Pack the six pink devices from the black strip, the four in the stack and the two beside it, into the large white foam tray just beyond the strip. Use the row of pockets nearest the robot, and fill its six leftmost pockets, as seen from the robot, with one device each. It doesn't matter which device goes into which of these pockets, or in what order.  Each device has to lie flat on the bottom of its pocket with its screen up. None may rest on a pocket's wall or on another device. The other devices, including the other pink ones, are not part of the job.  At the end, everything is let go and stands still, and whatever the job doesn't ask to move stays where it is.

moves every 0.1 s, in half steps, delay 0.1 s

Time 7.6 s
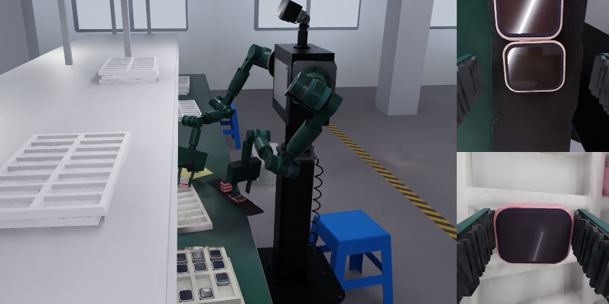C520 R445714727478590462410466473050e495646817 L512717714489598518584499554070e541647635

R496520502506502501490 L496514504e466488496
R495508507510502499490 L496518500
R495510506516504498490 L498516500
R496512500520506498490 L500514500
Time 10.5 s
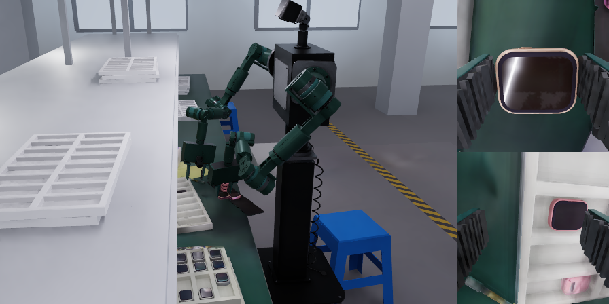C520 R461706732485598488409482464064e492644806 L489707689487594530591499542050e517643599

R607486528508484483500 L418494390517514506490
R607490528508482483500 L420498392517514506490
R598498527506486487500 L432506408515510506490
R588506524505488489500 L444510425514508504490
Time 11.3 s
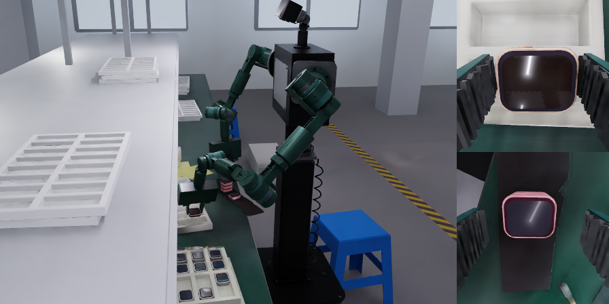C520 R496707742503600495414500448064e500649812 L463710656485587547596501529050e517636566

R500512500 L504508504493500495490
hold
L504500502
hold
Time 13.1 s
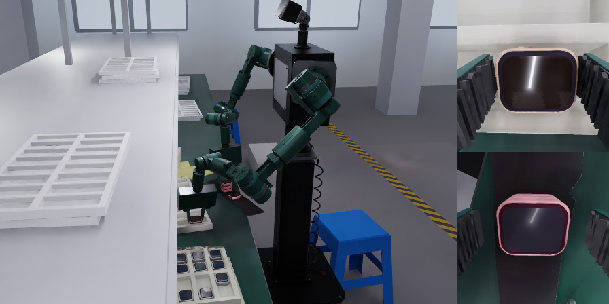C520 R496714742503600495414500448071e503650813 L464718656490593535596500527050e512636574

R500510500 L499512506482500496490
R500508500 L499510506484500496490
R500506500 L500508504488500497490
L500504502
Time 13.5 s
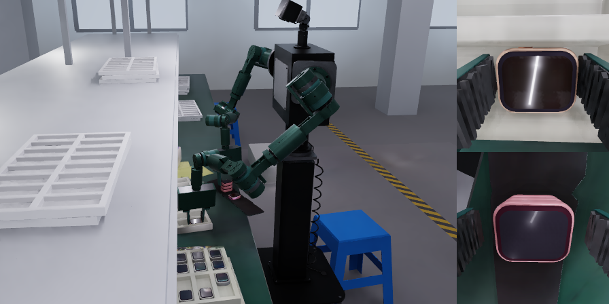C520 R496716742503600495414500448071e503651813 L464721656494597522596500528050e508635583

hold
hold
hold
R500500500498500500472 L500500500500500500514
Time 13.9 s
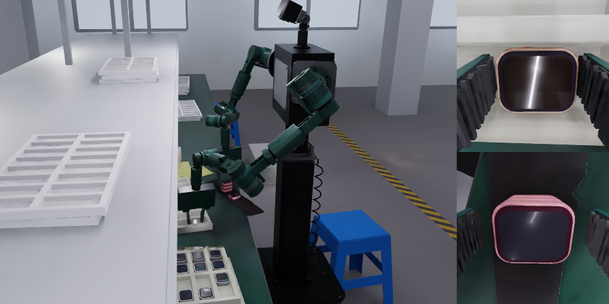C520 R496716742503600495414500448071e503651814 L464722656494598521596500528050e508635585

R500500500498500500472 L500500500500500500513
R500498500500500500481 L500500500500500500507
R502498500500500500492
R500492500500500500492 L500486500
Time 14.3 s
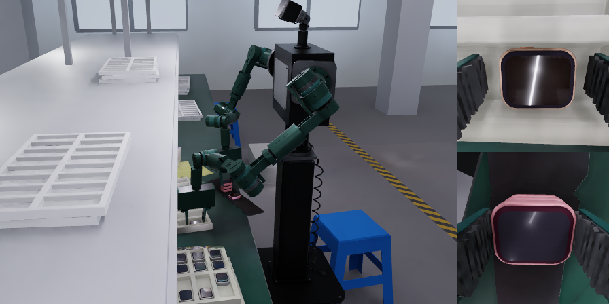C520 R496717742503600495414500448051e503651814 L464722656494598521596500528062e507635584

R500484500500500500493 L500474500
R498468498 L500460500
R493456495 L500448500
R474462483494504501490 L510456517
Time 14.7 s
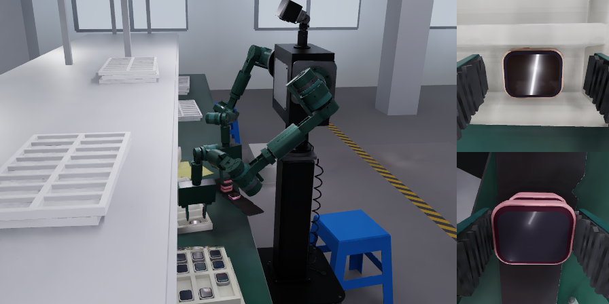C520 R496712742504600496415501448051e502650813 L465715657495598520596500527062e506634584

R457468473490506503490 L520470535502496500500
R436480461487510505490 L539482565504492502500
R421490451483512506490 L554492589506490503500
R415494448481512506490 L565498604506490503500
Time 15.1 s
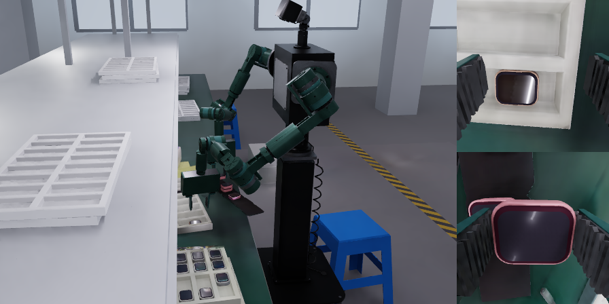C520 R486706735501599487412494453051e498648811 L469708666492597522594501533062e506634588

R414498446479512504490 L568498610506488503500e535538578
R414498446477512503490 L570498611508488503500e543538583
R414498446477512503490 L574500613508488503500
R421502449479512504490 L570502611506486503500
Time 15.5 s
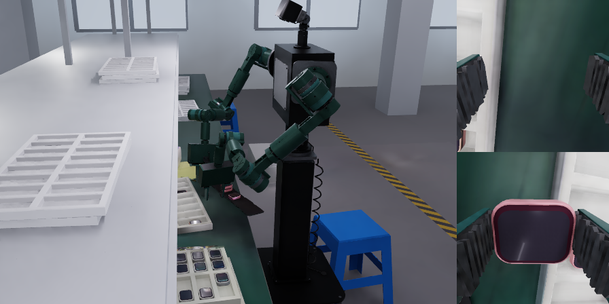C520 R467706723495596471408485463051e495646808 L484708690488596526591500542062e513641604

R429502454479512504490 L572500613508486503500
R444510463484508502490 L565504604508488503500
R457518473488506501490 L563506600506490503500
R476522485498504502490 L550518578504494502500
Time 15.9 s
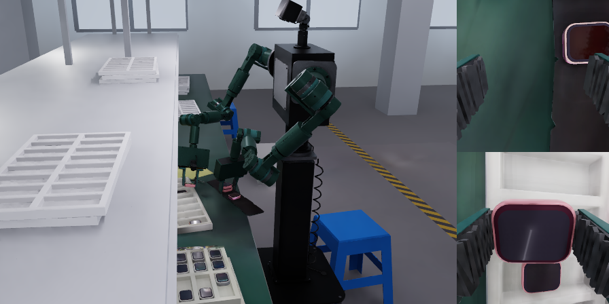C520 R453708714491591459406478472051e494645805 L498709712483594528586500552062e522643622

R489526495506502503490 L538530559
R494520497510500503490 L519530528
R498510498512500503490 L507522509
R500504498 L502512502e490494501
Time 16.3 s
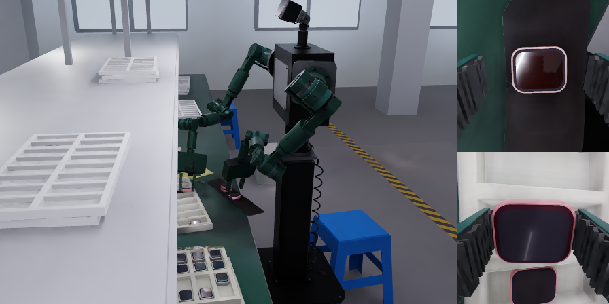C520 R450713713489593464406478472050e494645801 L504715722481594529585500553062e528643631

Le488494499
hold
hold
hold
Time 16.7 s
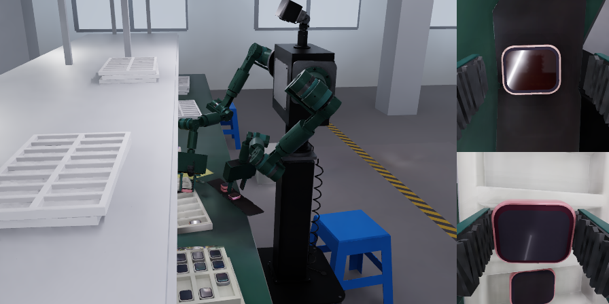C520 R450713712489593465407478472050e494645799 L506716723482594529585500553062e528643632

R496506500 L498502500500498500507
R494514499 L496502502500498500507
R494522499 L493508505
R494528499 L489514505500498500500
R496518504506502501490 L494516501e487490505
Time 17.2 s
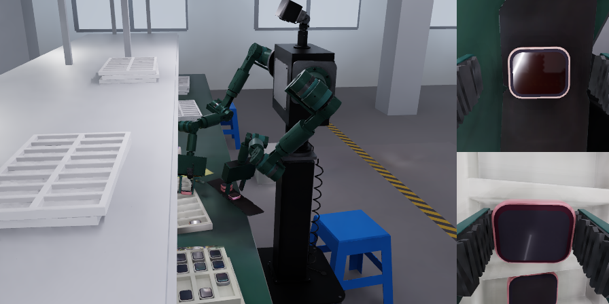C520 R449717713489593465407478472050e494644798 L504718722481594529584500554069e527642632

R497508510510502501490 L500518500e488492501
R497510506514502502490 L500516500
R496512500520504502490 L498514500
R496510496520504504490 L500512500
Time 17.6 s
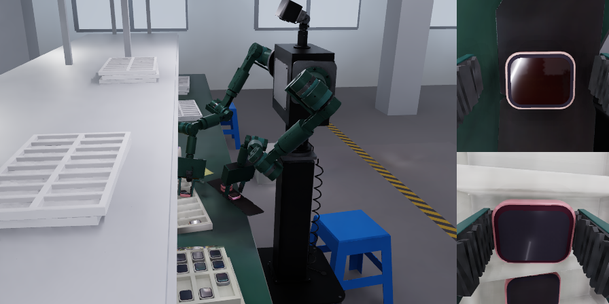C520 R448720714487596474406479472050e493643794 L503720723481594529584500554069e526641633

R499508494518504504490 L500510500
R501506494514502502490 L500508500e488492501
R498506496512502501490 L500506500e486490500
R498504498506502501490
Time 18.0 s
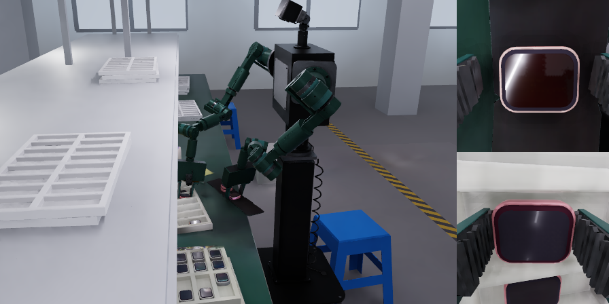C520 R447722714484598487406481472050e492640785 L504723723482594529584500554069e526641633

R500498498
hold
hold
hold
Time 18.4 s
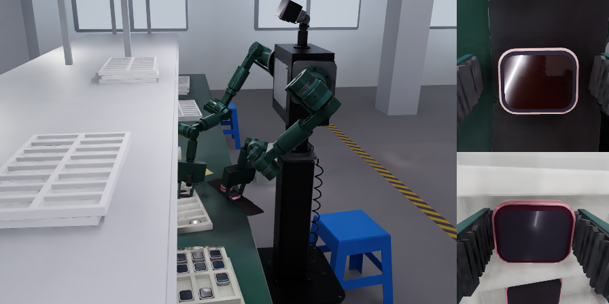C520 R448722713484598488406482472050e492639783 L504723723481594529584500554069e525641633

R500500500500500500514 L500500500500500500472
R500500500500500500514 L500500500500500500472
R500500500500500500508 L500500500500500500481
L500500500500500500491
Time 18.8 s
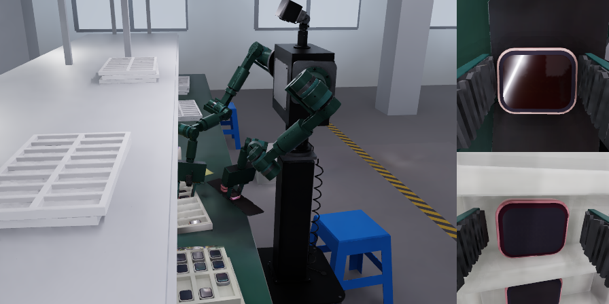C520 R448722713484598488406482472064e492639783 L504723723481594529584500554050e525640633

R502490500 L500488500500500500492
R504480502 L500476500500500500492e478488498
R508464503 L489458489e464486480
R510450503 L478440477502504500490
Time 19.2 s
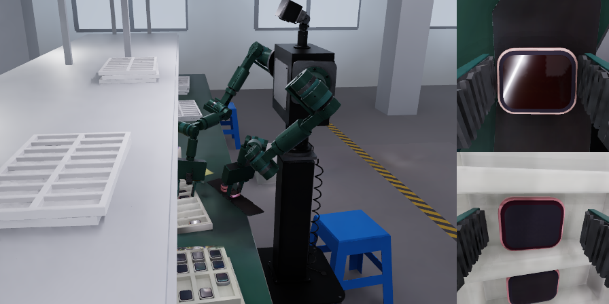C520 R448719713484598489406481472064e492639784 L504719723482594529584499554050e522639631

R521456510500496498500 L454446446508508503490
R532464520500494498500 L433460420509512505490
R556474535501492494500 L420470404511514505490
R579486547501488490500 L415478398513514506490
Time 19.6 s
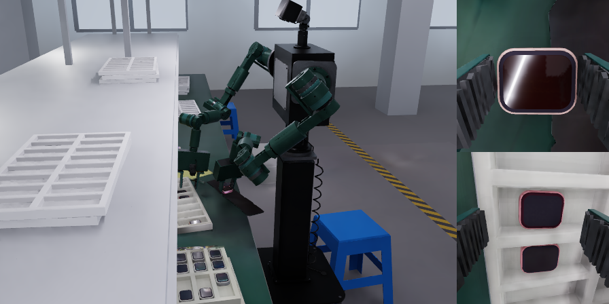C520 R454709716486598488406483469064e492640790 L493709710482592536588499547050e512638614

R590494557501486488500 L415484398515514508490
R598494561502484486500 L413488396515514508490
R600494562502482486500 L413496396517514508490
R598496561502482486500 L417498402519514508490e509476388
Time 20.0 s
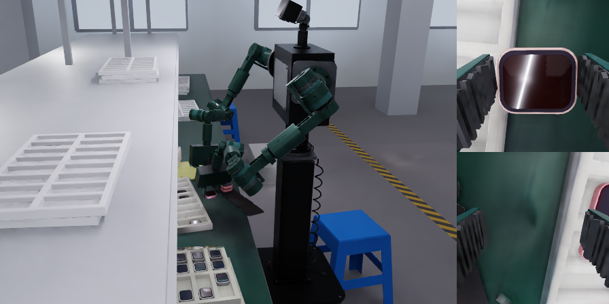C520 R474707728496599487409491459064e495646802 L475705689482585549593499536050e507634586

R590502557501486488500 L431504416515510506490e509480419
R583506552501486490500 L445510431513508506490
R560522539501490494500 L467524456504504502490
R541534527e535516528 L481536476
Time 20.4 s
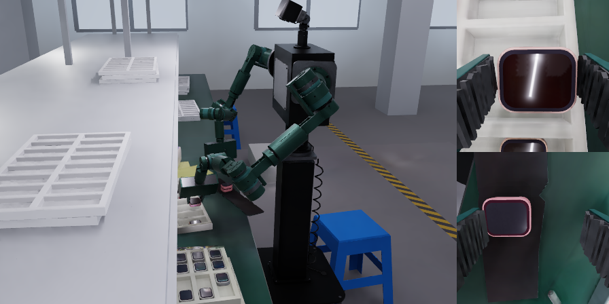C520 R492708739506599488414499449064e500649814 L461707673483579559596500528050e507629570

R521530514e527514513 L493526493492502497490
R506522505500500498500 L500518498486502496490
R500510500 L500508502492500499490
hold
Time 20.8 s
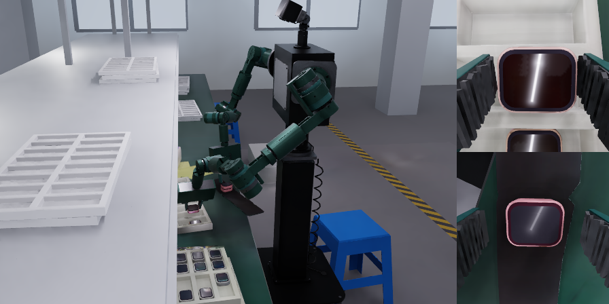C520 R497713742507599488415500448064e505651817 L460712671485582555596500528050e506629572

hold
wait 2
R500504500500500500507 L500506498500498498490
R498506500500500500507 L498512496
R498510500 L498520498498498500490
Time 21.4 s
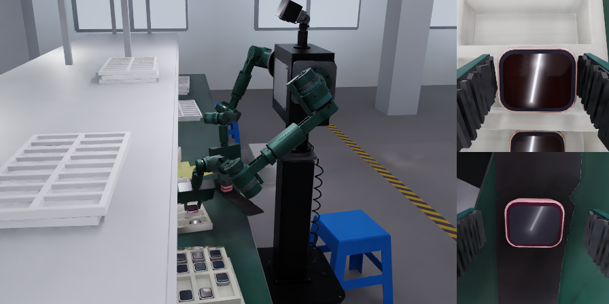C520 R496714742507599488415500448069e505651817 L459713670484583554596500529050e506629573

R500516500 L500526500
R500518500 L504518496494500497490
R500516500 L505508491490500497490
R500514500 L504512496486500496490
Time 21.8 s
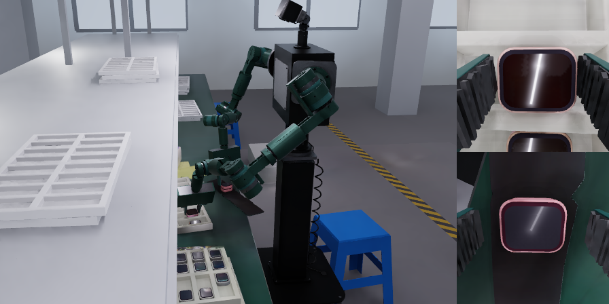C520 R496717742507599488414500448071e506652818 L460717670485584551595499530050e505630575

R500512500 L500514500481500494490
R500510500 L500514502481500494490
R500508500 L500512504483500494490
R500506500 L499510506486500496490
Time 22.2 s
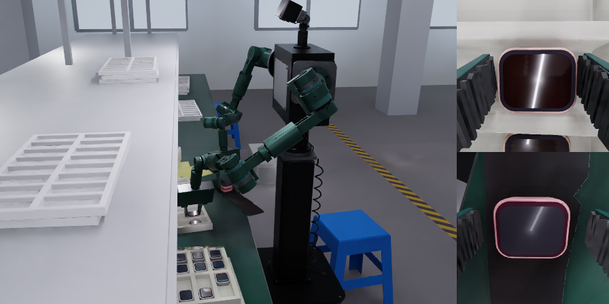C520 R496719742507599488414500449071e506652818 L460719670488591540596499530050e502628582

R500504500 L499508506488500497490
L500504502494500499490
hold
hold
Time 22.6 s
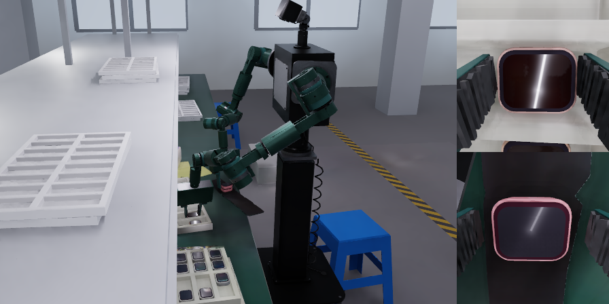C520 R496720742507599488414500449071e506652818 L460721671490594534595500530050e500627588

hold
hold
R500500500500500500472 L500500500500500500514
R500500500500500500472 L500500500500500500513
